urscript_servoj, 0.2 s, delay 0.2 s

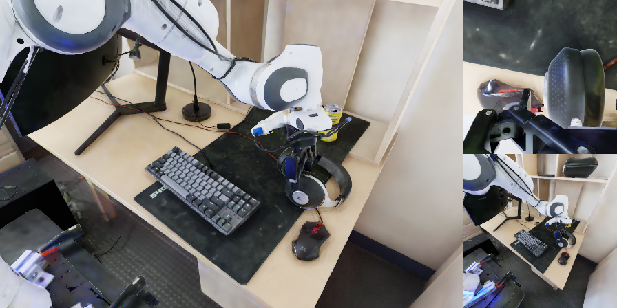R joints -2 45 -25 -89 2 128 65, 615 -311 81, -16 -23 -96, 98 3 -17, 88. Camera 64 -470 638, 62 44 -65, 58 -82 0
servoj([-0.0354, 0.7900, -0.4331, -1.5553, 0.0273, 2.2344, 1.1303])
rq_move(0)

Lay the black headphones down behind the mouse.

servoj([0.0107, 0.6685, -0.4457, -1.4895, -0.0234, 2.0431, 1.1586])
